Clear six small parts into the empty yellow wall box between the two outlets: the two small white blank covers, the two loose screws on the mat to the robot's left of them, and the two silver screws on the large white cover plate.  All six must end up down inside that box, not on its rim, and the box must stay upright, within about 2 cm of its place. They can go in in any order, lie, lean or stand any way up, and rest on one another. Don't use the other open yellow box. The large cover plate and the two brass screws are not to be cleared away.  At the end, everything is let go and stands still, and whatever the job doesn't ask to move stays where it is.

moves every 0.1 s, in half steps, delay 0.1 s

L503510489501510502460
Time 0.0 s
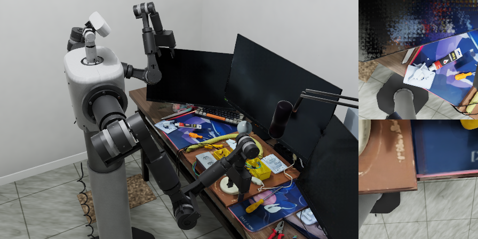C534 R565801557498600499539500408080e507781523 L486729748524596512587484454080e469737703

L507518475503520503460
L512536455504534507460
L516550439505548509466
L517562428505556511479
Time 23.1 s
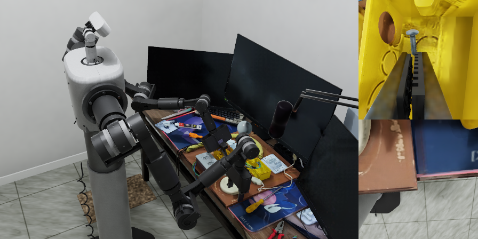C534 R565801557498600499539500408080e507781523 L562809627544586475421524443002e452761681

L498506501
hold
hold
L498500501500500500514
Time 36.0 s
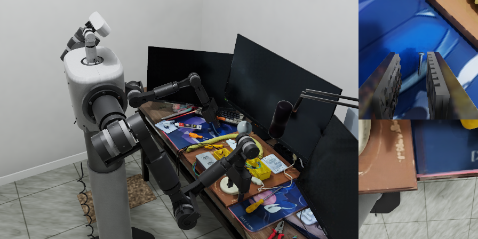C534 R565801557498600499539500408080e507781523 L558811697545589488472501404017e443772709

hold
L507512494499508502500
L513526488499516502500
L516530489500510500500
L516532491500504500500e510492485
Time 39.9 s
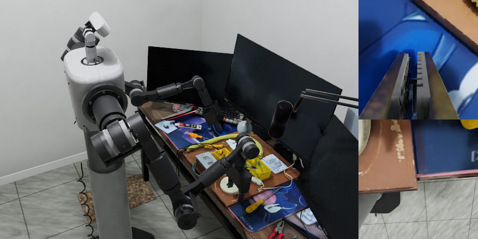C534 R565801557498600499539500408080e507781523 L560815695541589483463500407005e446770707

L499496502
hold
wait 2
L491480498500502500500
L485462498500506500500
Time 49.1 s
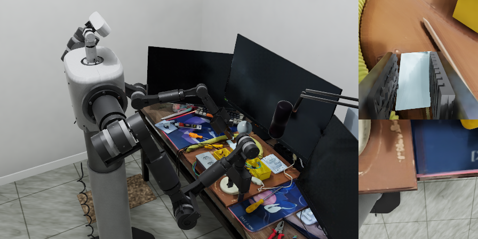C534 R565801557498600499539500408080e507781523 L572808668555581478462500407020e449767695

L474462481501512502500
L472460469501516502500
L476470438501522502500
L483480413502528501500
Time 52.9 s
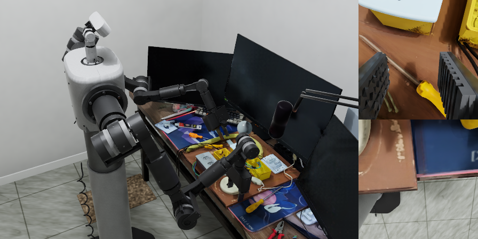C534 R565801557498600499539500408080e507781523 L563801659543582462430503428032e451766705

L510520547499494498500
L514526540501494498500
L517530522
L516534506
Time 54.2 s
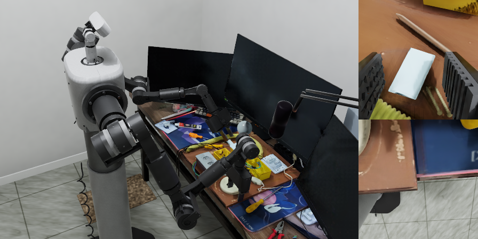C534 R565801557498600499539500408080e507781523 L571811668551576459432506427038e449768708

L508520493
L505510494
hold
hold
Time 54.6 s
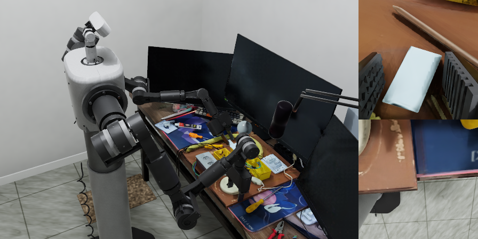C534 R565801557498600499539500408080e507781523 L572815667551575457432504427038e449767708

hold
L502502499
L502502499499500498500
L502502499
L502506499
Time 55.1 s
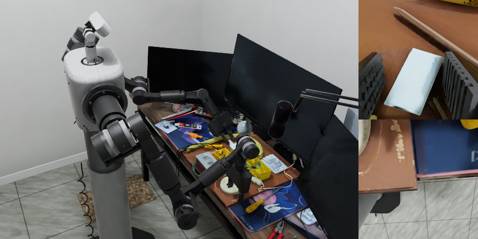C534 R565801557498600499539500408080e507781523 L572815667551574457432505427038e449767707

L504504499
L504504499
L500500500
L500500500
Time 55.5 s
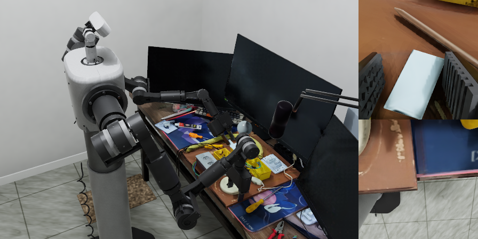C534 R565801557498600499539500408080e507781523 L573815667552574457432505427038e449767707

hold
L500500500
hold
L501500502500500500477
L500500500500500500477
L500500500500500500491
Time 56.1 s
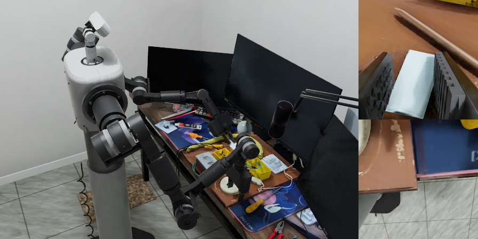C534 R565801557498600499539500408080e507781523 L573815667552574457432505427026e449767707

L500500500500500500491
L500500500500500500491
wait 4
L497484503
L493468506
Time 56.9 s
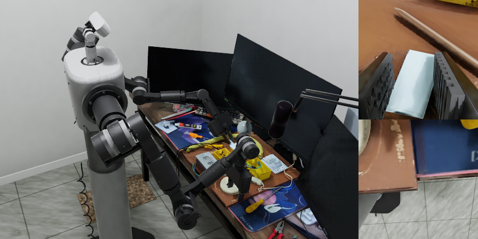C534 R565801557498600499539500408080e507781523 L572815667551574457432505427026e449767707

L489468512
L486472517
L491488511
L499498502
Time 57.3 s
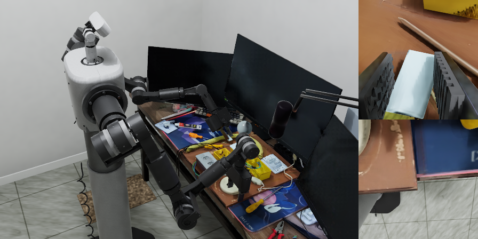C534 R565801557498600499539500408080e507781523 L570809669551574456432505427026e448768709

hold
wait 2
L489484505
L478468509502502501490
L474462497504506501490
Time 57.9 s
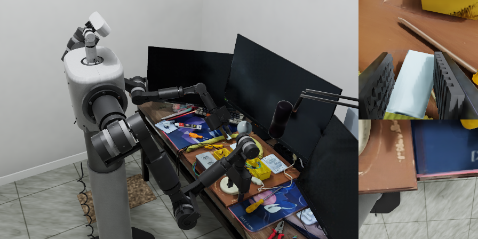C534 R565801557498600499539500408080e507781523 L568806669551574457431505427026e447769710

L473460485504510501490
L478470454506512500490
L487480427508514500490
L491486396509520502490
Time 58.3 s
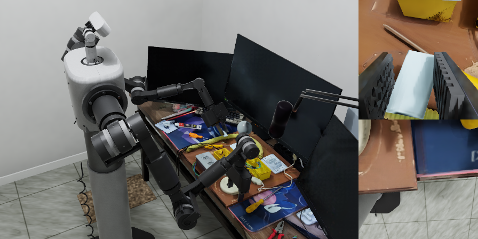C534 R565801557498600499539500408080e507781523 L563800664547577456426507433025e448768709

L493488377509522504490
L495488374509522504490
L493488377509524502490
L494504402507518502490
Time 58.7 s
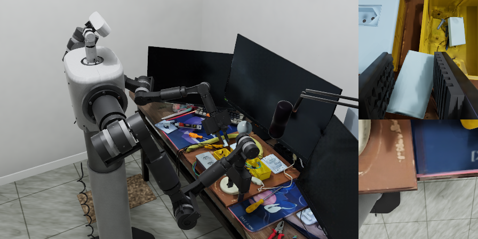C534 R565801557498600499539500408080e507781523 L561798640538581455417509446025e454763698

L497518426504512501490
L501534454502508501490
L500546473
L500542487
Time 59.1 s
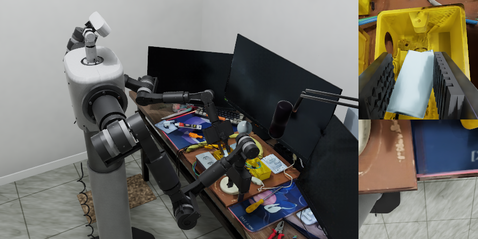C534 R565801557498600499539500408080e507781523 L561803626534582455412510453025e457758690

L500534494e502500506
L499518498e503500510
L500506506
hold
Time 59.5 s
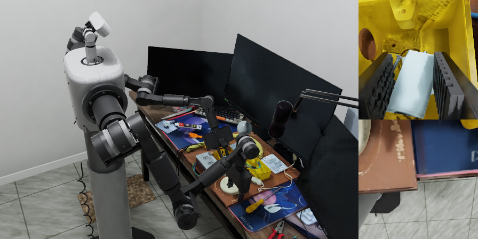C534 R565801557498600499539500408080e507781523 L561809624533583454412510454025e457758690

hold
hold
L500502500500500500514
L500500500500502500510
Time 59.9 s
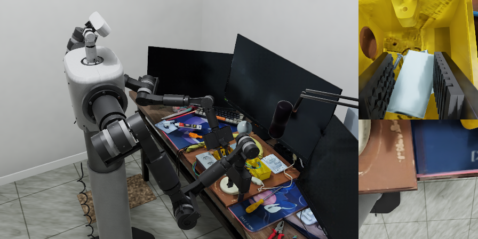C534 R565801557498600499539500408080e507781523 L561809624533583454412510454029e457758690

hold
hold
hold
hold
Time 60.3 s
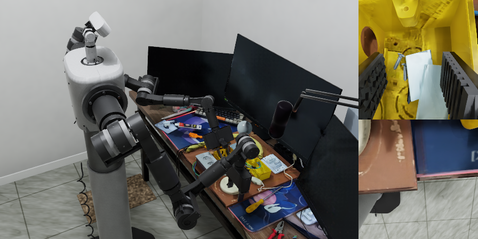C534 R565801557498600499539500408080e507781523 L561809624533583454412510454036e457758690

hold
L501482502
L499466502
L490440517
L481418528
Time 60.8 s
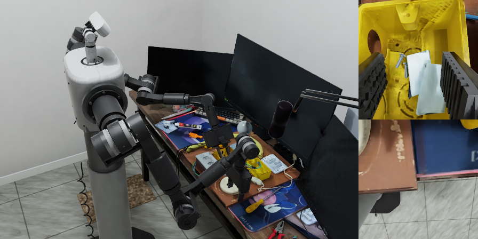C534 R565801557498600499539500408080e507781523 L560806625532583454412509454036e458757690

L474418541
L471428550
L479450542
L486470529e499502540
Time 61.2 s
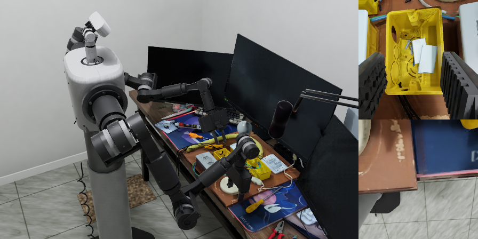C534 R565801557498600499539500408080e507781523 L554788633532583455411510454036e457759699

L492486515e502498529
L501498510
hold
hold
